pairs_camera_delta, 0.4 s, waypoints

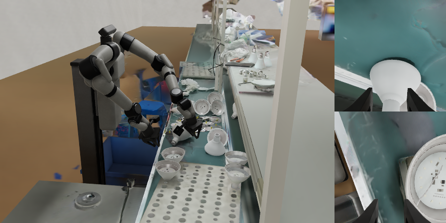R -54 167 1705, 39 71 58, 87 -9 -48, 22. L 147 126 1786, 25 80 55, -57 -34 75, 29. Camera 879, 0 -94 -34

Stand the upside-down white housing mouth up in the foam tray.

R: grip=+1 | L: position x=+49 y=-7 z=+51 rotation rx=+13.8 ry=+21.9 rz=-13.3 grip=+27
